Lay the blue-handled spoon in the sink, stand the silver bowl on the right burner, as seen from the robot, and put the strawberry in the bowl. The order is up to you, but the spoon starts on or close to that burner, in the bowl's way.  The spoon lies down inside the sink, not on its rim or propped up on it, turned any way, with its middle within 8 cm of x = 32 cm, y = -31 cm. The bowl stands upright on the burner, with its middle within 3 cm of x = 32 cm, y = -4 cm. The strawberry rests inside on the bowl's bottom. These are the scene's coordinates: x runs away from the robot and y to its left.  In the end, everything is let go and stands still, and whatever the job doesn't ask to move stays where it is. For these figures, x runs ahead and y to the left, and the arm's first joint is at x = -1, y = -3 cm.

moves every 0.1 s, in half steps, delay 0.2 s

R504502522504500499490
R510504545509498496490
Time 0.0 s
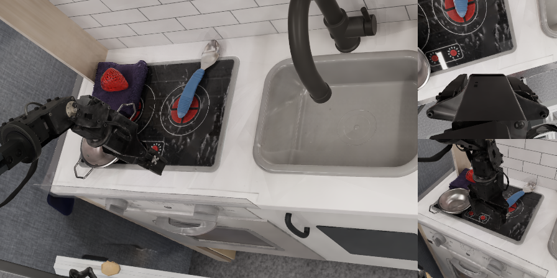C553 R392660331510599498412510546056

R517508578516498496494
R521512598518500495500
R522516611521500494500
R524518611520500495500
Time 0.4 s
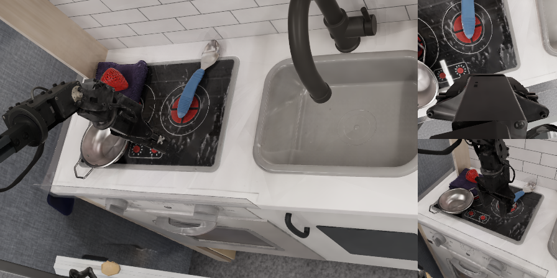C553 R395661344512599508412507546047

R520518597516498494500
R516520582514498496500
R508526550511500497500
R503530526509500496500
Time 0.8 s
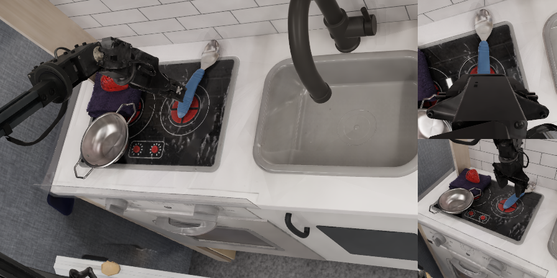C553 R400664363514597520412503547047

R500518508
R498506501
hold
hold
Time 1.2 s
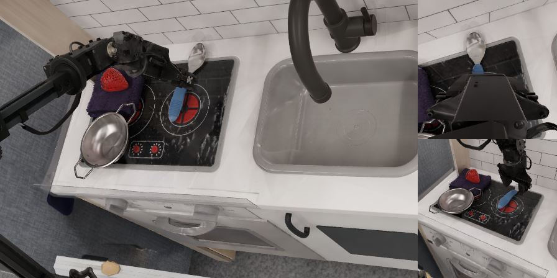C553 R400668367515596525413501548047

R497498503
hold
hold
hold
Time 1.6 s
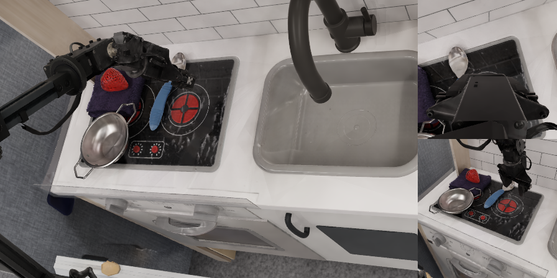C553 R400668367515596524413501549047

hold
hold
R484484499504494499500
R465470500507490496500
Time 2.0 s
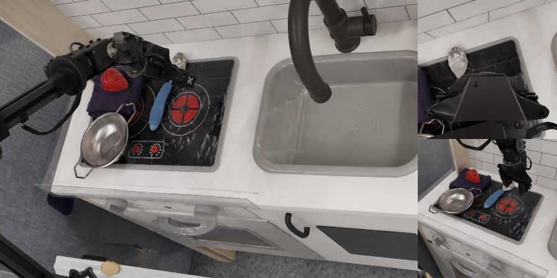C553 R400668367515596524413501549047

R447482497510484495500
R436488504514480494500
R444512500509484496500
R454524499507488498500
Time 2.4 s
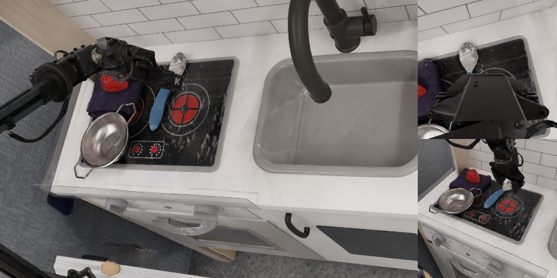C553 R393666367516594531409502542047

R475518499502494499500
R490506497
hold
hold
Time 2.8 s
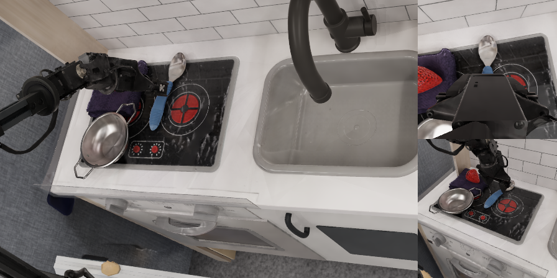C553 R388668367516592536407501538047

hold
R494516498500496500500
R494532498
R494540498498496499500
R493540496
R495530496
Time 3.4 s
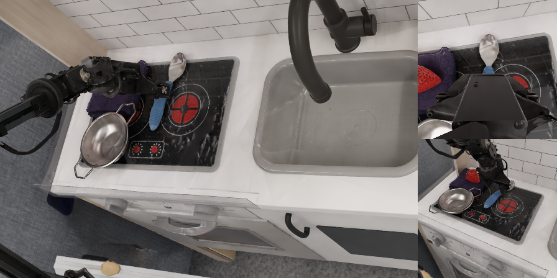C553 R387672367516592537407501536047

R496524499
R498514499500498500460
R498506499500498500460
R498502499500498500467
